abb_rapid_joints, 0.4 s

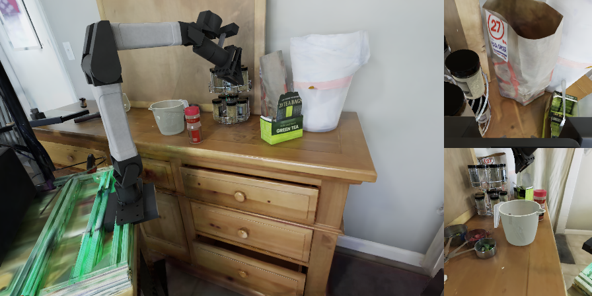R joints 23 92 92 -32 8 -4, 430 151 198, 82 19 -54, 31 -94 13, 31. Camera 119 -593 355, 26 85 -46, 94 -33 -8
MoveAbsJ [22.8,92.3,91.5,-32.4,8.2,-4.0], vmax, fine, tool0;
g_MoveTo 31.0;

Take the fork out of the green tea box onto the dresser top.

MoveAbsJ [15.4,101.2,82.7,-7.0,23.6,-0.8], vmax, fine, tool0;
g_MoveTo 20.8;
